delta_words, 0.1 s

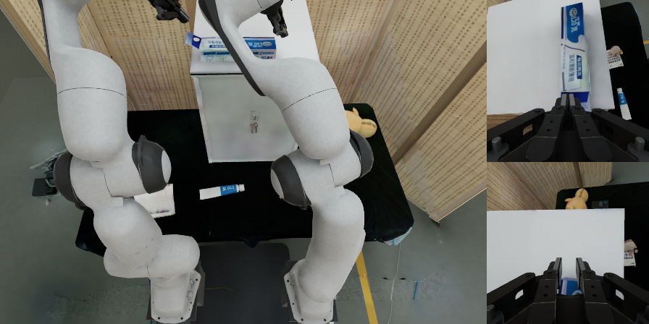R 114 511 754, 41 87 28, 13 25 -96, 19. L -161 465 739, 51 83 22, 0 25 -97, 1. Camera 1182, 1 86 52, 100 -1 0

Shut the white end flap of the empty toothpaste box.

R right 5 down 29 near 1 ccw 1 close 4 L right 16 down 3 away 3 ccw 3 tipleft 3 close 1
